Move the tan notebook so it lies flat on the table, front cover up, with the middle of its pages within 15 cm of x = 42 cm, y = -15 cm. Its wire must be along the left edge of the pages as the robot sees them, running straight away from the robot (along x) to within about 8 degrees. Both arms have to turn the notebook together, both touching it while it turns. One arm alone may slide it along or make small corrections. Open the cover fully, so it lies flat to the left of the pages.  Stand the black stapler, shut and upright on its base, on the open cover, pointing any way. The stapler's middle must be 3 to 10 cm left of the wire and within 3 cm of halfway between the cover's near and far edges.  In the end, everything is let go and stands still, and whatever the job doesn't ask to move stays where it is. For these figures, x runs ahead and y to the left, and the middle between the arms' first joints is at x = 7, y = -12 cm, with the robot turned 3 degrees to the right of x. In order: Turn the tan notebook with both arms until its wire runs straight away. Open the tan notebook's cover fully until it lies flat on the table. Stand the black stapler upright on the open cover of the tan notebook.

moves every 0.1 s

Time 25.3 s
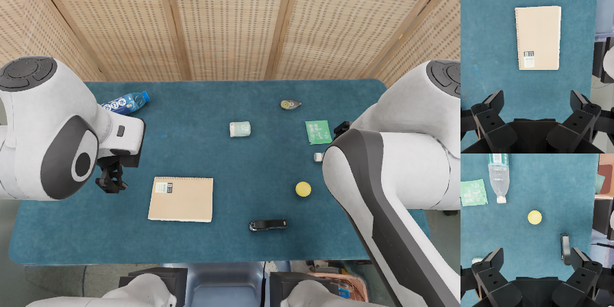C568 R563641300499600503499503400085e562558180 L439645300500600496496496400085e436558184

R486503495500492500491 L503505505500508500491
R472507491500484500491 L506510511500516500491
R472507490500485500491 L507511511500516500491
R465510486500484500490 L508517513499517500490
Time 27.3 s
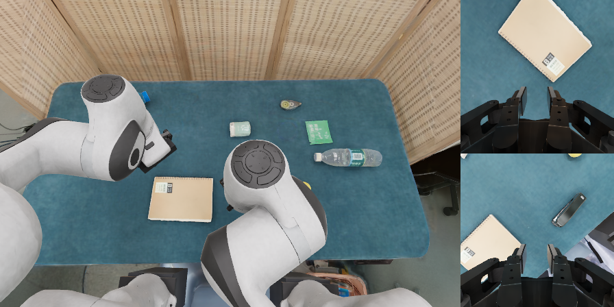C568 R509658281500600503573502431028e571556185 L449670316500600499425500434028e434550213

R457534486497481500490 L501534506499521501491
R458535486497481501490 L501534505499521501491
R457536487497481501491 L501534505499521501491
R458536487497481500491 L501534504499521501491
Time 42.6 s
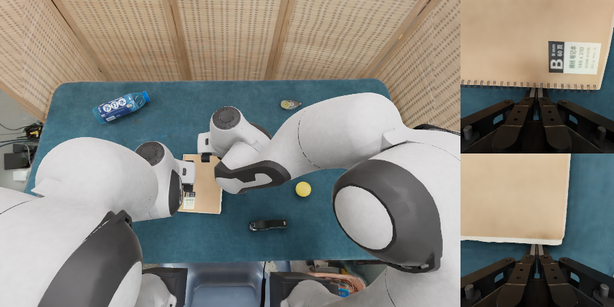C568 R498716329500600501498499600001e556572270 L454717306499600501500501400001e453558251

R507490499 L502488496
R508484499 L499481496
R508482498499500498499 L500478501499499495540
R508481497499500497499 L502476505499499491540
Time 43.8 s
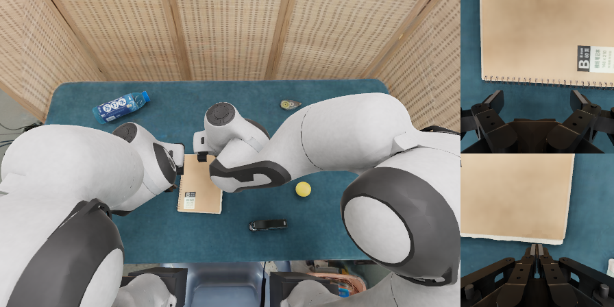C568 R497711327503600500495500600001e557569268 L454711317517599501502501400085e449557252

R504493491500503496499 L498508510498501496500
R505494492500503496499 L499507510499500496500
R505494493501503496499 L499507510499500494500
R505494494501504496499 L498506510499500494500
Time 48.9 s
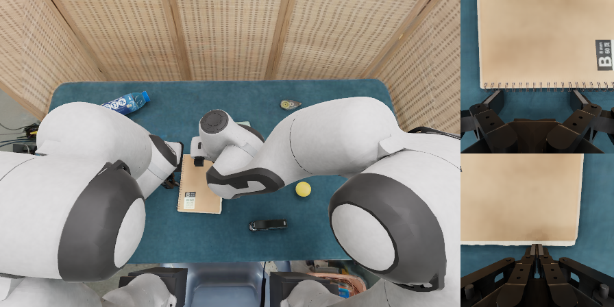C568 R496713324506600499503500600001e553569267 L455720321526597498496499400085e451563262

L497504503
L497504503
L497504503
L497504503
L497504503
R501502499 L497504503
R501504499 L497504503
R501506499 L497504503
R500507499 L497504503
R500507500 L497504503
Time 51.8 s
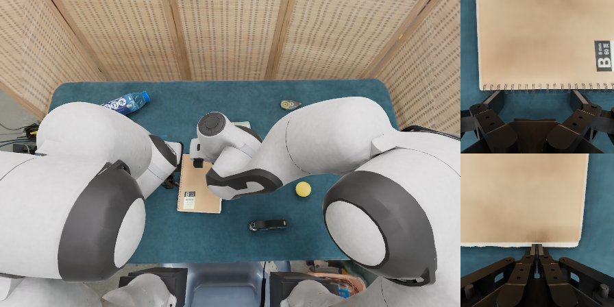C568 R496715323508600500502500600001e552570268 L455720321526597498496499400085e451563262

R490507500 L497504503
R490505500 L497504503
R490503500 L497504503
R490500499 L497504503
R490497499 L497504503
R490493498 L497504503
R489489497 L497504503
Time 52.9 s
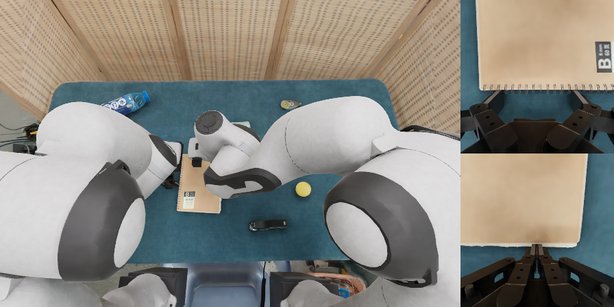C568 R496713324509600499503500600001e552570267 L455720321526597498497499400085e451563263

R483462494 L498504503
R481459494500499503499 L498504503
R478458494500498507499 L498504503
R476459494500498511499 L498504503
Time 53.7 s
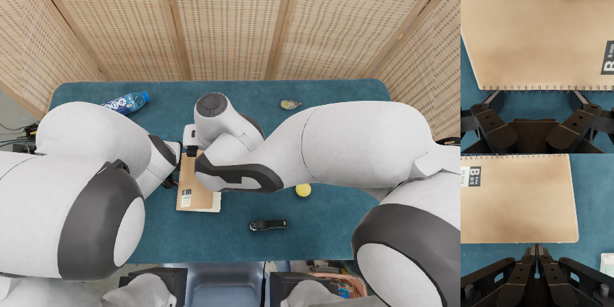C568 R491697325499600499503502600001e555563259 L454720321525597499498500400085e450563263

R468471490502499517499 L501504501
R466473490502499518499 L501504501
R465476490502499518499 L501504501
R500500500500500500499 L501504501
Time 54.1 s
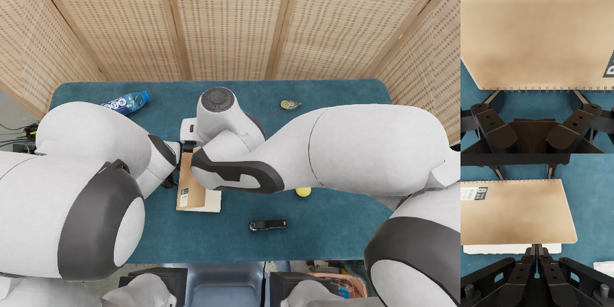C568 R484692325489599500504500600001e557561257 L454720321525597499498500400085e450563263

R500500500500500500499 L501504501
R511505500500500496499 L501504501
R506502499 L501504501
R503500498 L501504501
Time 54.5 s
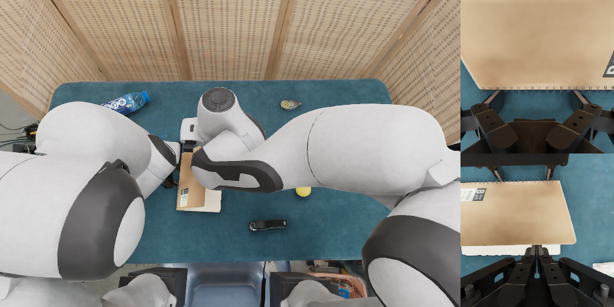C568 R485693326490599500504500600001e556561257 L454720321525597499498500400085e450563263

R501498498 L501504501
R501498498 L501504501
R491491491499499501499 L501504501
R481484484499498502499 L501504501
R471482485499498509499 L498498501500501496500
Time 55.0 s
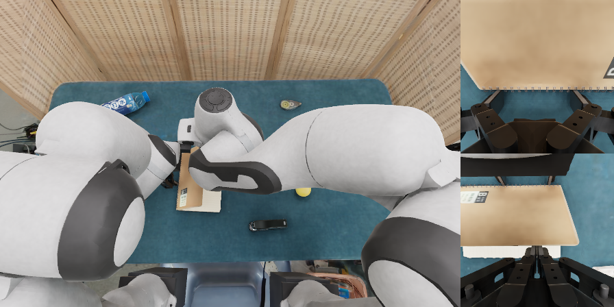C568 R482691325488599500503500600001e556561257 L454720321525597499498500400085e450563263

R466481488499499515499 L495491501500502491500
R471486493500500519499 L486479502499502485500
R479492498501500521499 L477468502499501482500
R488500498501500518499 L477465502500500483500
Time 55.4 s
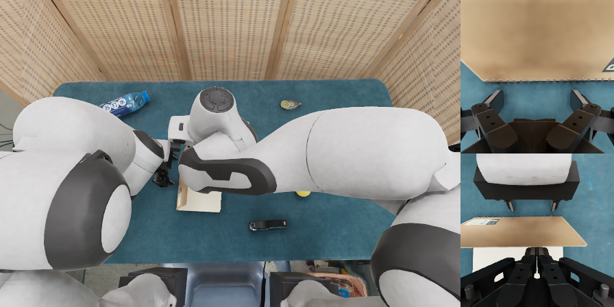C568 R472686323475597500503500600001e557561256 L451718322534594497496499400085e446563263

R488504496500499518499 L477455500501500483500
R484505495500499519499 L481448497500501483500
R483503495500499518499 L485450495499502484500
R478502495500499517499 L487452494499502482500
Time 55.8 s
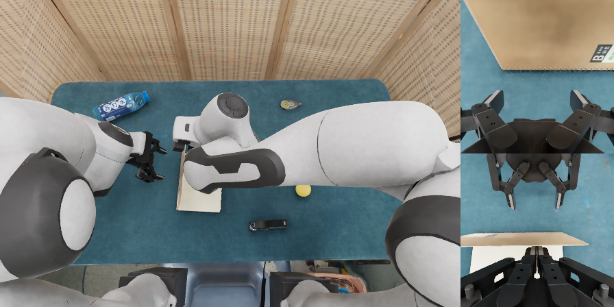C568 R467687324458591501503500600001e563565262 L444707324552585499498500400085e438560259

R474502496500499517499 L488456493499502480500
R470502496500499513499 L491464491499502485500
R467501497500499509499 L492471491499502492500
R466503499500500505499 L495478490499503497500
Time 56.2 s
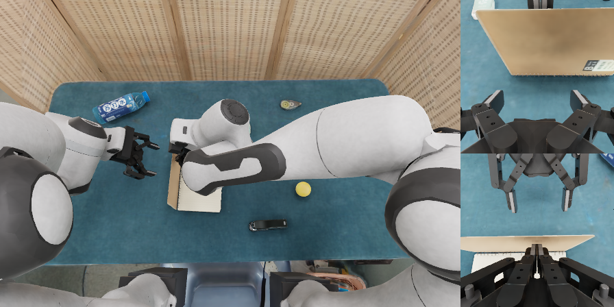C568 R458688323449586500502501600001e565570269 L440699325564577500499501400085e433559256

R464503501501500503499 L500481490498503499500
R469504502 L501483489498503499500
R475504502 L500485489498502499500
R484502503 L496487489498502500500
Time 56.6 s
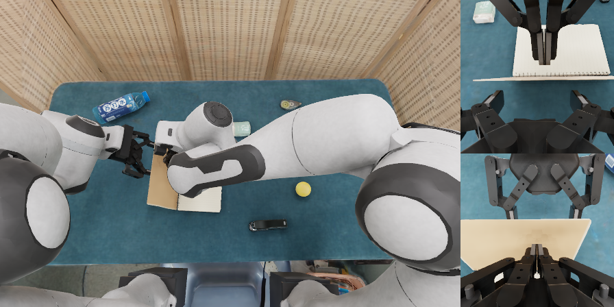C568 R450689322448585500501501600001e559572271 L440698325564577500498502400085e433558255

R491499504 L492488489497502500500
R498495504 L483493489497502500500
R502491504 L474498490497502499500
R513492497500501498514 L468508490498502499500
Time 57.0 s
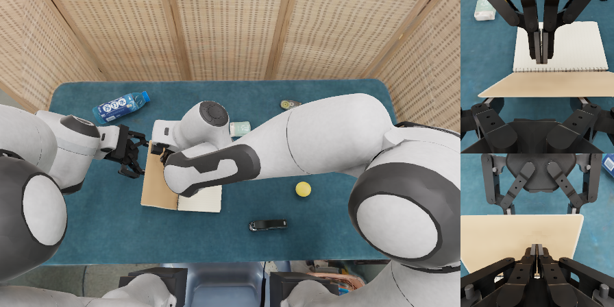C568 R447689323448585500501501600001e557573272 L437697325564577500498502400085e433558255

R523492490500500495510 L464519491497502499500
R536492481500499492519 L469526491497503500500
R547491474501499490508 L476528492496503500500
R555491469502498489509 L482527494496503500500
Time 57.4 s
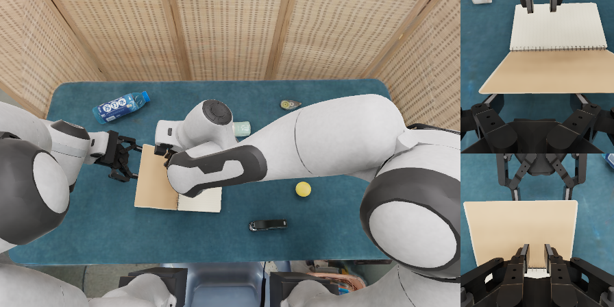C568 R451688321450586498500502600021e559571270 L428703323564577501499502400085e430562261

R561492466502498488511 L488523496497503499500
R563494465502498488511 L490520498498502498500
R563497466502498488511 L491518499
R563499466503498488512 L493515499
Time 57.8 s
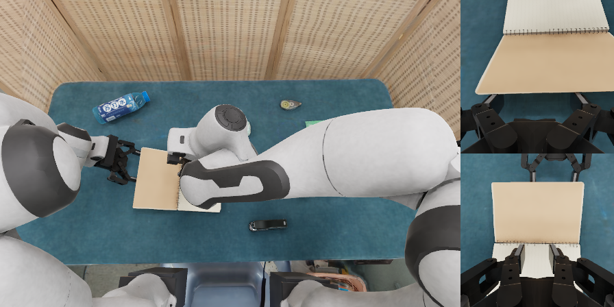C568 R465684313456590498499502600032e566562258 L423712323563578498496501400085e428567269

R564502466503498488510 L494513499
R564504467503498487510 L495510500
R565508467502498486511 L493507500499500499500
R566512467502498485511 L491504500499500501500
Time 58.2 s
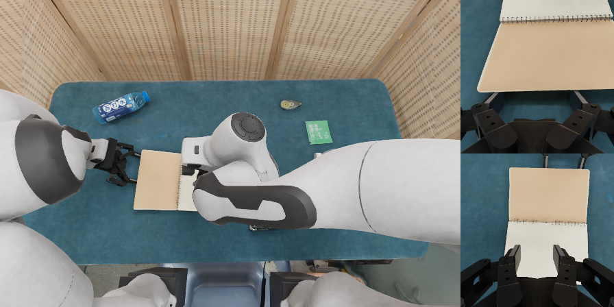C568 R477680305462593499497500600047e571556245 L421717323563578498496500400085e427570272

R565515467501498486511 L489502501500500502500
R564516467500498486512 L485495500500500505500
R561515465499499488511 L480488500500500508500
R556511463498499490510 L477483498500500510500
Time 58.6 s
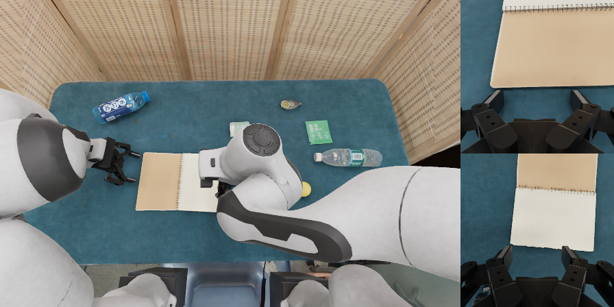C568 R494682300475597502495497600064e577553234 L416718324559580499497501400085e427570273

R552507460497499492511 L475470494499501514500
R550505457497498493510 L474459489499501516500
R550504456497498494510 L477450486498500518500
R549504455497498494511 L482444480499499518500
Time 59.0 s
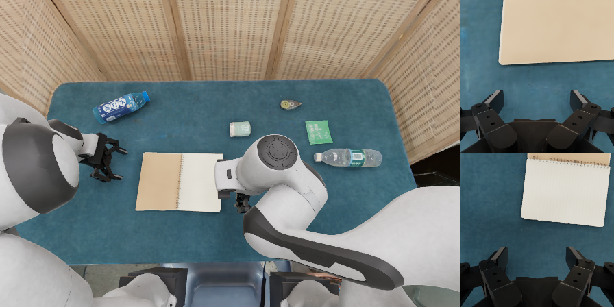C568 R507681294483599502493496600074e588555226 L406711325546589499495501400085e428566267

R549504454496498494511 L485443474499498518500
R548505454496499493510 L488444470500498518500
R547505454497499493500 L490448468500498517500
R544505456497498494500e544526451 L494453468501498514500
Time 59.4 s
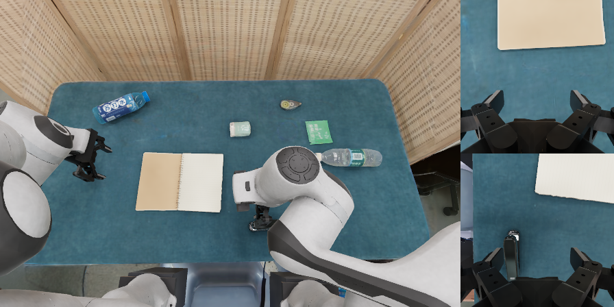C568 R519680287490599501492498600085e599558216 L399699321530595498495499400085e430557253

R538506459498498495500e539527453 L498460471501498512500
R532507462498498496500 L500467474501498509500
R522507467498499497500 L504476478501498507500
R518508469497499496500 L506485483501498504500
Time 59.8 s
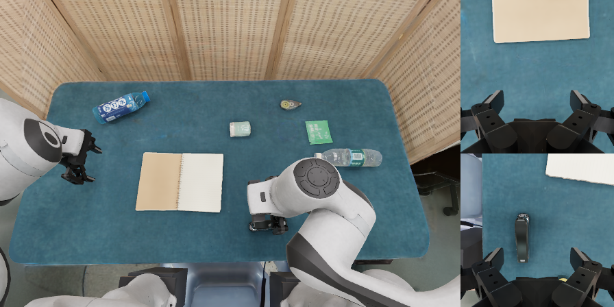C568 R529679281494600502491498600085e610566205 L396689316519598499495500400085e428552238

R516509472497498495500 L507492486
R516510473497498495500e536532496 L506496487
R513511474497498496500e542538501 L505497488
R508510473496498498500 L505496489
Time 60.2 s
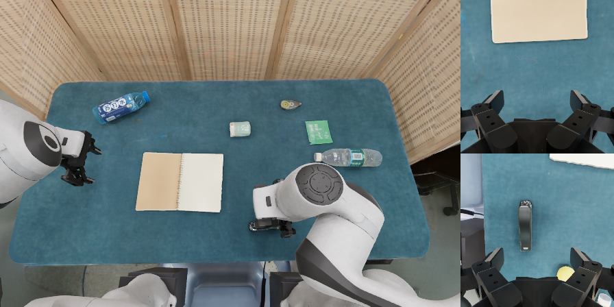C568 R535679280500600503491497600085e617572203 L396688315518598499496500400085e428552235

R504508472496498499500 L506495491
R504508473497497498500e540546504 L506495494
R504508475497497498500 L505496497
R500508476497497500500 L502498499
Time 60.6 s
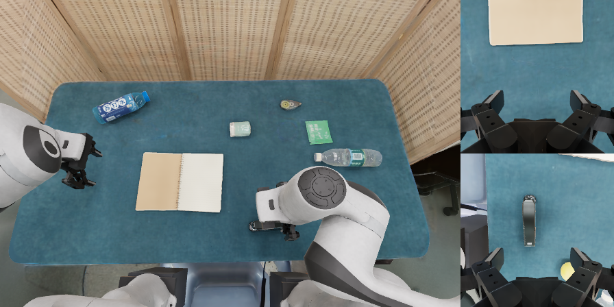C568 R537679278502600502491498600085e626581205 L397687313517598499497500400085e428551231

R497508478497497500500e515521500
R498509479497498500500e508512498 L498501501
R498510480497497499500 L498502502
R499510480497497498500e500501498 L498502502
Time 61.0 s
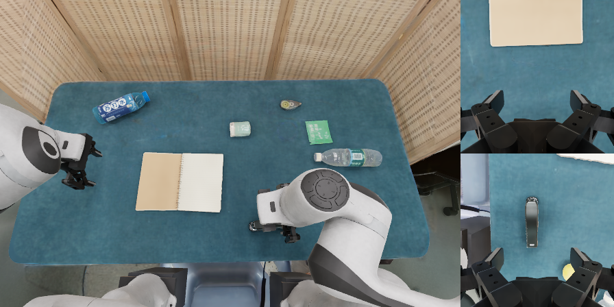C568 R537679276500600501490499600085e630587205 L398687312518598500497501400085e427551230

R499509483497498499500 L498502502
R499506489 L498502502
R500502494 L498502502
R500500498 L498502502
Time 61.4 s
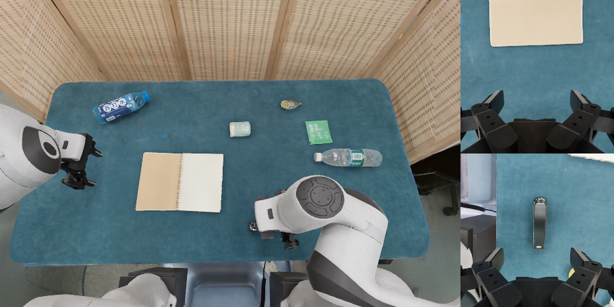C568 R537681273501600500489500599085e630587205 L398687312518598500497501400085e427551230

L498502502
L498502502
L498502502
L498502502
L499501501
hold
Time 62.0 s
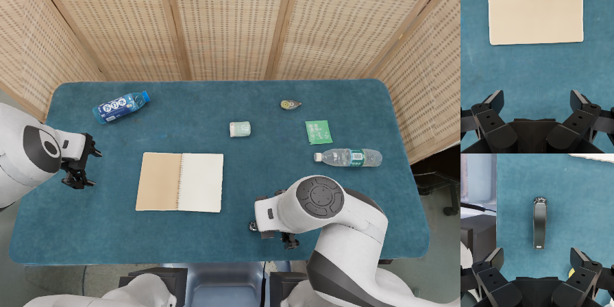C568 R537681273501600500489500599085e630587205 L397687313517599499497500400085e428551231

hold
hold
hold
hold
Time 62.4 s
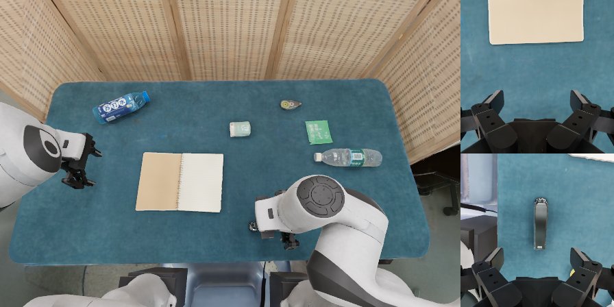C568 R537681272501600499489501599085e630587205 L397687313517599499497500400085e428551231

hold
hold
R494510500501500493494
R487520501502500486494
R480529502502501480494
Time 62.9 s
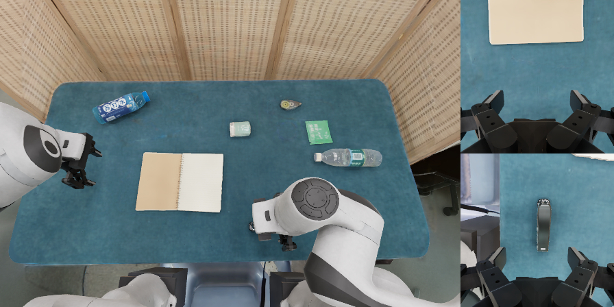C568 R535683270504600498490502600079e628584210 L397687313517599499497500400085e428551231

R477536507503501474500e412418601
R477539515505501471500e382412602
R479539523506501470500
R491542529507501477493
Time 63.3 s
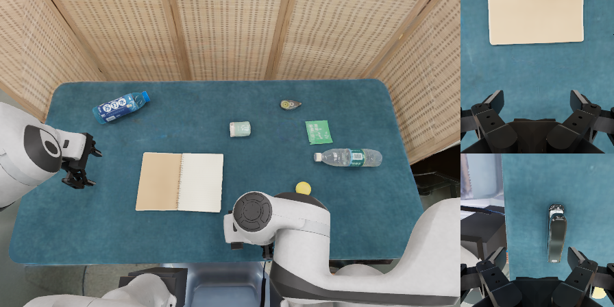C568 R528693265524597496492506599078e608567234 L397687313517599499497500400085e428551231

R502544530508501484493
R511540529508501490494
R515535525506501494494
R513529522506500496494e431484502
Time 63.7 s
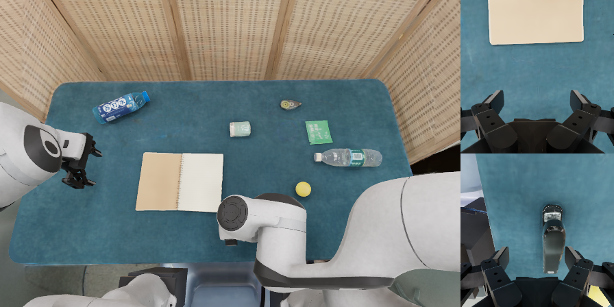C568 R530705268533594497495505600069e582557242 L397687313517599499497500400085e428551231

R509525520505499497494e437489501
R507520519506497497500
R505516521507496498500
R504511523507496498490
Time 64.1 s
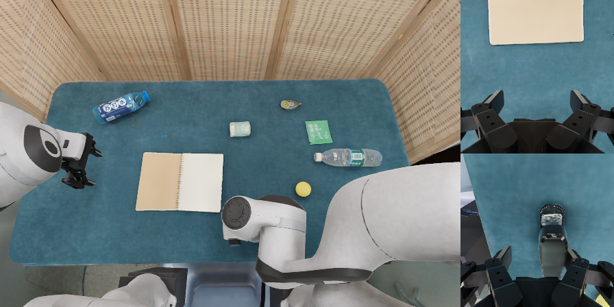C568 R532712267534594494496507600065e572556244 L397687313517599499497500400085e428551231

R503508524508496498490
R502506525508496498490
R500505525508496499500
R498504524508497500500
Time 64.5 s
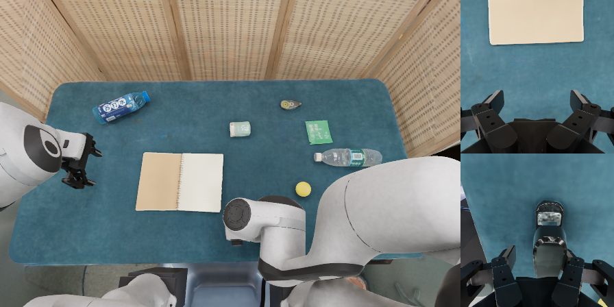C568 R535715268536593496495507600055e567556247 L397687313517599499497500400085e428551231

R496503522507498501500
R495501521506498502500
R493500520506498502500
R492499519506498502500e503502505
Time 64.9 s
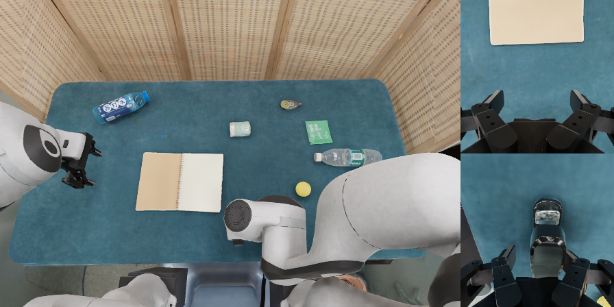C568 R536716269537593497494505600055e567557248 L397687313517599499497500400085e428551231

R492499519506499502500e503502504
R492499518505499502500
R492498519505499502500
R493498516504499501500
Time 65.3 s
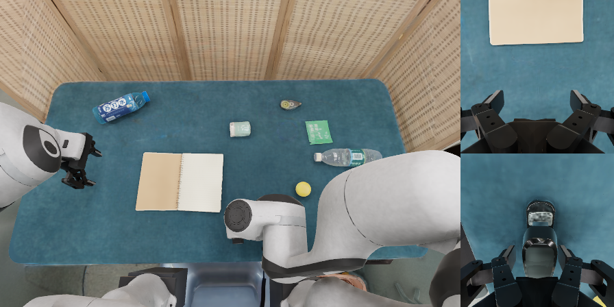C568 R535716271536593500494503600055e568557249 L397687313517599499497500400085e428551231

R494498511503499501500
R496499506
R499500501
hold
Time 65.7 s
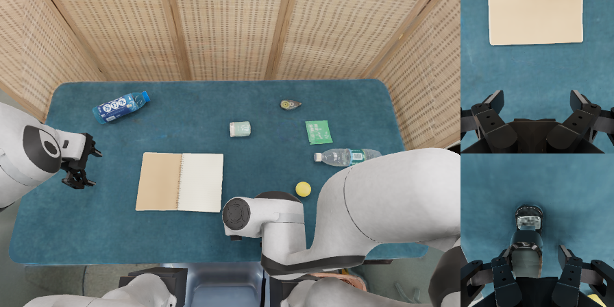C568 R534716274535594502493500600055e568557249 L397687313517598499497500400085e428551231

hold
hold
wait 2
R501500496500500500492
R501500493500500500492
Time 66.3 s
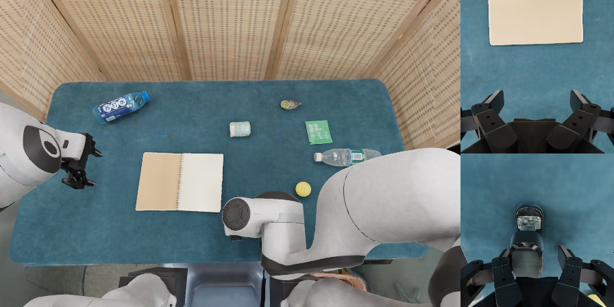C568 R534716273535594502493500600051e568557249 L397687313517598499497500400085e428551231

R501501491500500500492
R501500492500500500460
R500500494500500500460
R499499496500500500460
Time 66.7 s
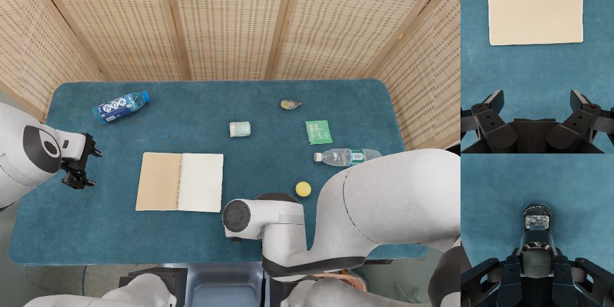C568 R534716272536593502493501600029e568557249 L397687313517598499497500400085e428551231

R500500495500500500470
R501497494500500500472e495495490
R502497495500500500472
R502497496500501500472
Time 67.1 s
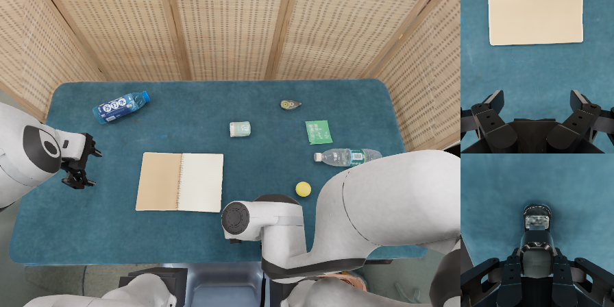C568 R533716272535593502492501600028e568557249 L397687313517598499497500400085e428551231

R503498497
R503498498
R503498498
R503498498
R503498498
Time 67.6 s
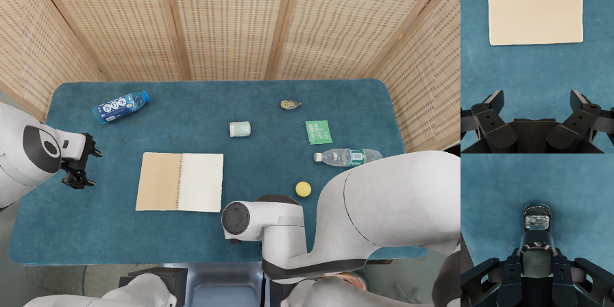C568 R533715271535594502493501600028e568557248 L397687313517598499497500400085e428551231

R503498498
R503498500
R503499501
R503499503
